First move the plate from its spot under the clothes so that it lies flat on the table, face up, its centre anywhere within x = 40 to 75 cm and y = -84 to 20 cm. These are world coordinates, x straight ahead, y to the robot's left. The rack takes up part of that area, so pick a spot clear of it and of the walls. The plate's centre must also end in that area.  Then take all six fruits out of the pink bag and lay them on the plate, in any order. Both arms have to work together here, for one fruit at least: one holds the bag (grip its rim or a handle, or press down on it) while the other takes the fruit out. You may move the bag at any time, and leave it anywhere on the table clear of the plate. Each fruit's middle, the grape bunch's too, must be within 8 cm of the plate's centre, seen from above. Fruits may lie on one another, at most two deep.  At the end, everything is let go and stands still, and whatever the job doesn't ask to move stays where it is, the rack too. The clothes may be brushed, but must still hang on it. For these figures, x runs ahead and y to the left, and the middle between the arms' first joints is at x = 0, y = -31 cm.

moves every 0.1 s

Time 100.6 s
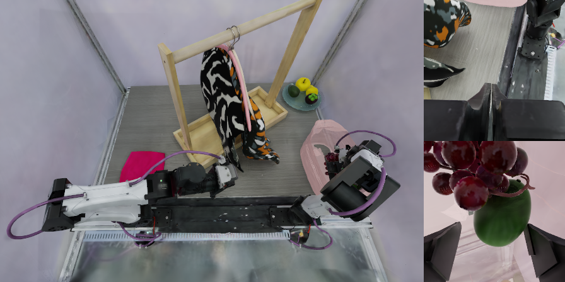C560 R637705307534594500594466490083 L514659299591535523523503403000

R507513508505498500500
R503509508504498500500
R501506507504499501500
R502504507504499501500
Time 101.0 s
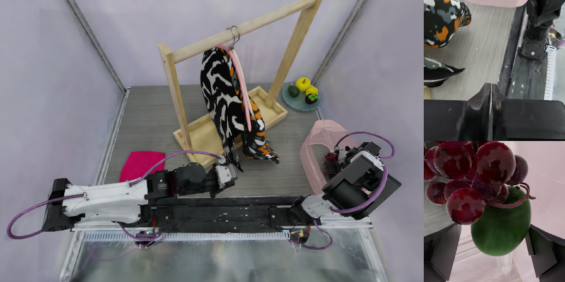C560 R638706307534594501594466490083 L514659299591535523523503403000

R502504507503499501500
R501504507503499501500
R501503507503499500500
R500502506503499501460
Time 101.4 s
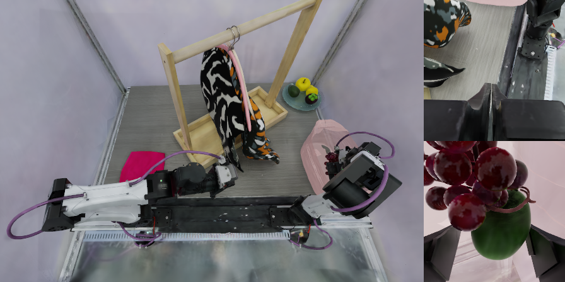C560 R639707308534594503594466490078 L514659299591535523523503403000

R500501504502499501460
R499501501501500501460
R499501500500500501460
R499500500500500500460
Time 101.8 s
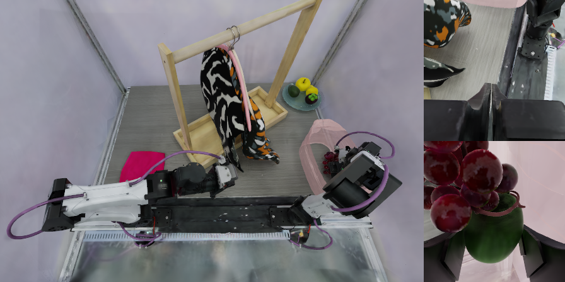C560 R639707309534594504594467491064 L514659299591535523523503403000

R499500500500500500460
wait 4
R498496500
R497492501
R493481502
R489469504
R485453505
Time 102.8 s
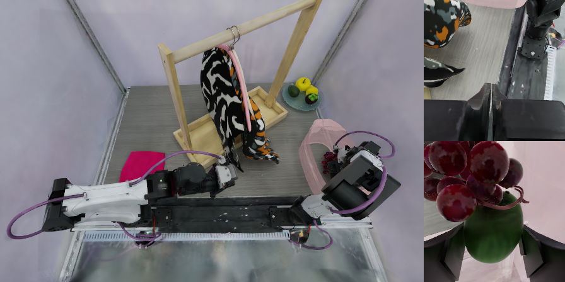C560 R636705309532595504595469492064 L514659299591535523523503403000

R485439506
R484432503501502498490
R480431498499503499490
R477434493497504500490
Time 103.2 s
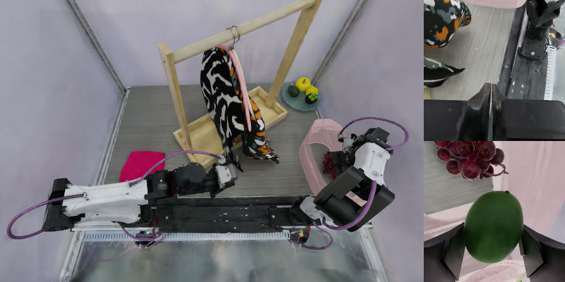C560 R633687313534594508594467492064 L514659299591535523523503403000

R475437491496503500490
R477445489496503500490
R480450487496504499490
R486462487496504499490
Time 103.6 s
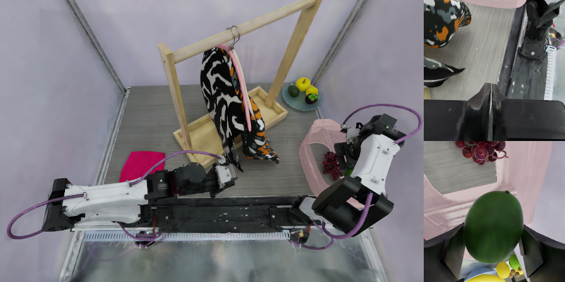C560 R627673314532594509595469492064 L514659299591535523523503403000

R490470488496504498490
R495480489496503497490
R498485491497503496490
R501487493498503496490
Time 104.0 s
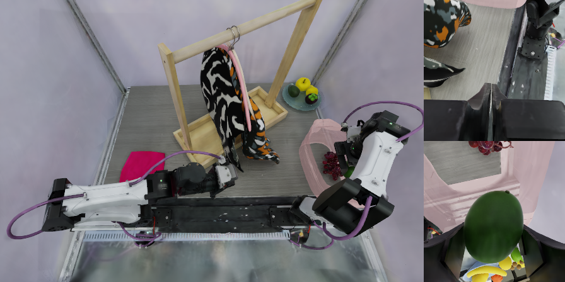C560 R624669312529595506595471492064 L514659299591535523523503403000

R503487495499503495490
R503487496499502495490
R504487497499502494490
R504489497500502495490
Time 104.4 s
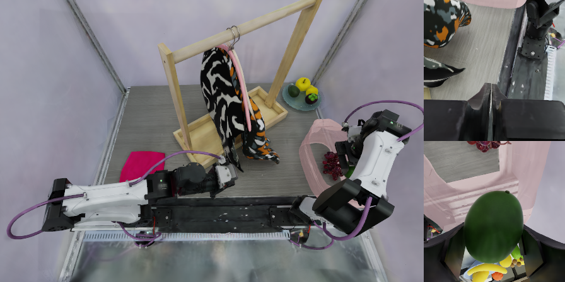C560 R624667311531595504595469491064 L514659299591535523523503403000

R502492497500501496490
R501496497
R501498499
hold
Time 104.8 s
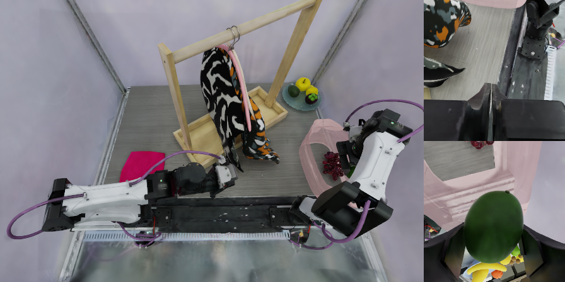C560 R625666310534594504594467490064 L514659299591535523523503403000

hold
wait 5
R500495505501500501490
R499490509502500501490
R498481524506500502490
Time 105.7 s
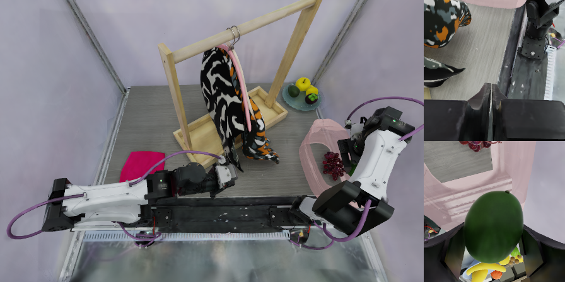C560 R626663312535593506593466490064 L514659299591535523523503403000

R494477537509500503490
R491483555512501505490
R488492566514501506490
R487501573514502507490
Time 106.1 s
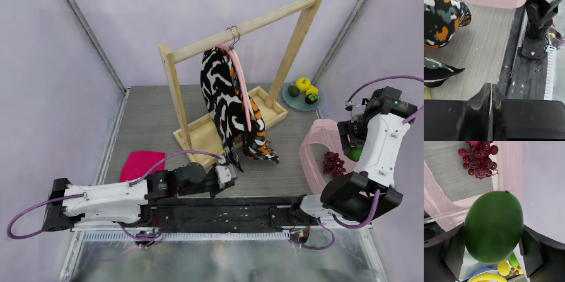C560 R624657329533593517594468488064 L514659299591535523523503403000

R489504577515503506490
R491502582518504505490
R493500584519504504490
R493499585520504504490
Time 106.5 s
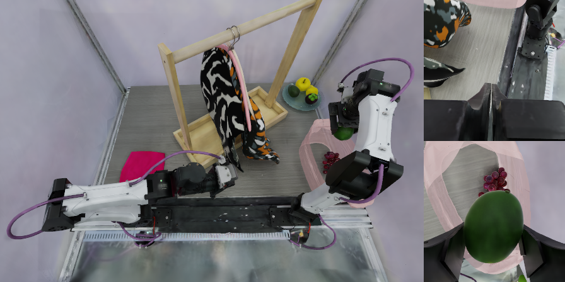C560 R622658350530592526595473485064 L514659299591535523523503403000

R493498586520503503490
R493499586520503504490
R493499586520502504490
R494499587520502504490
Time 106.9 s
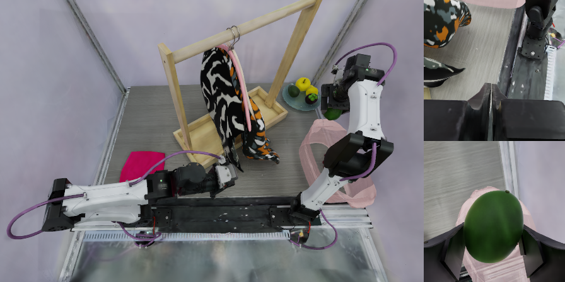C560 R620658374529587540595478480064 L514659299591535523523503403000

R494499587520502504490
R493505585519502504490
R493512583519501504490
R493525573515501503490
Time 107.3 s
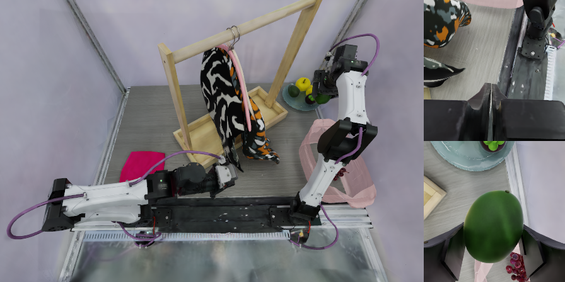C560 R618662401527580553595484475064 L514659299591535523523503403000

R495534567512501502490
R496541559510501502490
R498545556509500501490
R500543548508500501490
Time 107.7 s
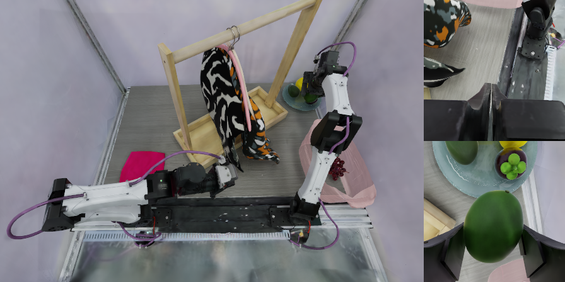C560 R616678416526579555596487474064 L514659299591535523523503403000

R503539544508500500490
R504536540508500500490
R506533537508500499490
R505528529507500500490
